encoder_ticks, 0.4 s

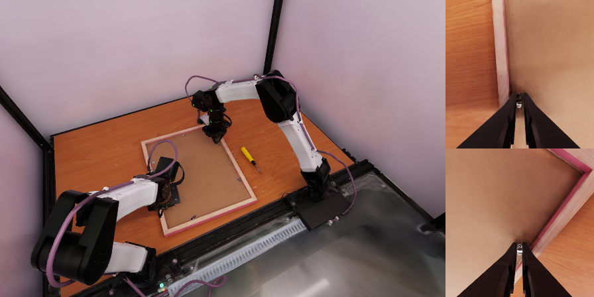R joints 28 130 101 -60 0 8, 385 -103 25, 0 0 -100, 33 -94 0, 7. L joints -40 74 28 -24 -13 -30, 208 181 26, 39 -3 -92, -13 -99 -2, 11. Camera -250 178 782, 59 -29 -76, -44 -90 0
2367,3527,3195,1361,2050,2142,7,1598,2892,2365,1770,1896,1710,11

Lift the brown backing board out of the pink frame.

2368,3526,3200,1350,2050,2140,0,1602,2892,2366,1758,1900,1694,0
